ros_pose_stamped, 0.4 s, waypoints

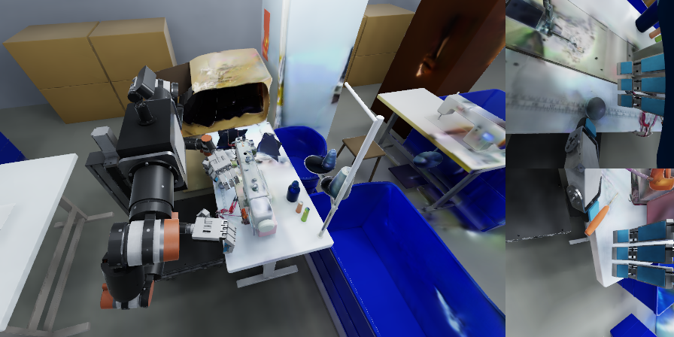R 190 -301 40, -1 -7 -100, -67 74 -5, 41, tips -99 -62 138, -104 -118 139, -76 -132 134, -50 -148 131. L 245 33 41, 15 -1 -99, 69 -71 11, 62, tips -102 58 140, -111 134 142, -83 149 140, -53 160 135. Camera 230 -777 1038, 16 65 -74, 97 -24 0
right_pose: {position: {x: 0.1899, y: -0.3005, z: 0.0402}, orientation: {x: 0.356, y: -0.934, z: 0.032, w: 0.016}}
right_gripper: {position: 0.0413}
right_thumb: {thumb_x: -0.0989, thumb_y: -0.0618, thumb_z: 0.1385}
right_index: {index_x: -0.1038, index_y: -0.1181, index_z: 0.1387}
right_middle: {middle_x: -0.0758, middle_y: -0.1316, middle_z: 0.1341}
right_ring: {ring_x: -0.0499, ring_y: -0.1481, ring_z: 0.1309}
left_pose: {position: {x: 0.2445, y: 0.0335, z: 0.0409}, orientation: {x: 0.923, y: 0.378, z: 0.066, w: 0.034}}
left_gripper: {position: 0.0617}
left_thumb: {thumb_x: -0.1018, thumb_y: 0.0576, thumb_z: 0.1398}
left_index: {index_x: -0.1112, index_y: 0.1343, index_z: 0.1420}
left_middle: {middle_x: -0.0833, middle_y: 0.1493, middle_z: 0.1402}
left_ring: {ring_x: -0.0534, ring_y: 0.1601, ring_z: 0.1353}

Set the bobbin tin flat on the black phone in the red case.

right_pose: {position: {x: 0.1893, y: -0.3002, z: 0.0406}, orientation: {x: 0.355, y: -0.934, z: 0.031, w: 0.016}}
right_gripper: {position: 0.0421}
right_thumb: {thumb_x: -0.0988, thumb_y: -0.0617, thumb_z: 0.1385}
right_middle: {middle_x: -0.0758, middle_y: -0.1315, middle_z: 0.1341}
right_ring: {ring_x: -0.0498, ring_y: -0.1480, ring_z: 0.1309}
left_pose: {position: {x: 0.2490, y: 0.0365, z: 0.0192}, orientation: {x: 0.922, y: 0.380, z: 0.065, w: 0.035}}
left_gripper: {position: 0.0623}
left_thumb: {thumb_x: -0.1018, thumb_y: 0.0570, thumb_z: 0.1401}
left_index: {index_x: -0.1113, index_y: 0.1345, index_z: 0.1420}
left_middle: {middle_x: -0.0832, middle_y: 0.1492, middle_z: 0.1401}
left_ring: {ring_x: -0.0533, ring_y: 0.1600, ring_z: 0.1352}
